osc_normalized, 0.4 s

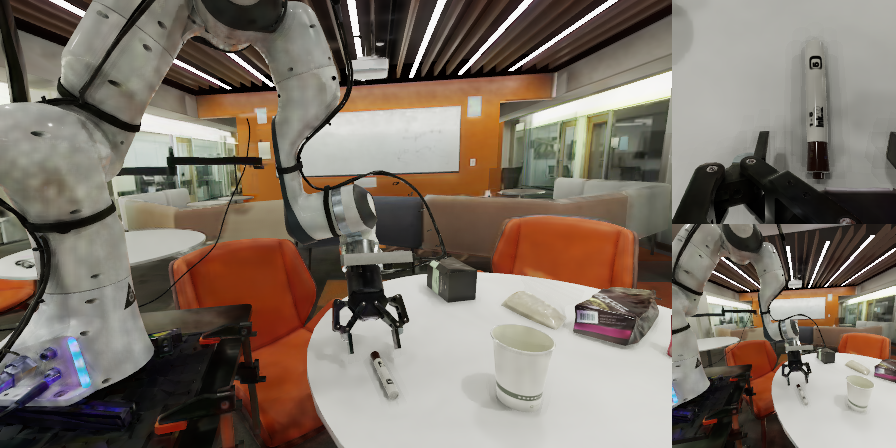R 454 32 28, 0 -60 -80, -100 -4 3, 88. Camera 312 -527 385, 13 97 -18, 99 -14 -4

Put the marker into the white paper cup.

[-0.001, -0.029, -0.043, 0.002, 0.002, -0.006, -1.00]
